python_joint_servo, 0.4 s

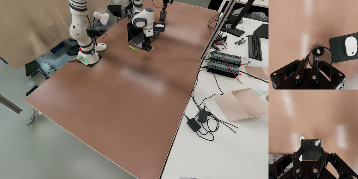R joints 32 19 4 -125 -2 146 48, 459 -190 89, 2 2 -100, -20 -98 -2, 72. L joints -9 -9 21 -164 9 155 0, 348 585 87, -1 -1 -100, 5 -100 1, 20. Camera 849 -1167 878, -28 49 -83, 88 47 -2
right.servo_j([0.553, 0.336, 0.064, -2.186, -0.033, 2.540, 0.843])
right.gripper.move(0.072)
left.servo_j([-0.165, -0.156, 0.359, -2.865, 0.157, 2.707, -0.001])
left.gripper.move(0.020)

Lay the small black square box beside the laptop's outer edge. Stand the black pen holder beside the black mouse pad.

right.servo_j([0.644, 0.528, 0.064, -1.901, -0.046, 2.423, 0.953])
right.gripper.move(0.032)
left.servo_j([-0.153, -0.252, 0.347, -2.846, 0.202, 2.594, -0.047])
left.gripper.move(0.036)
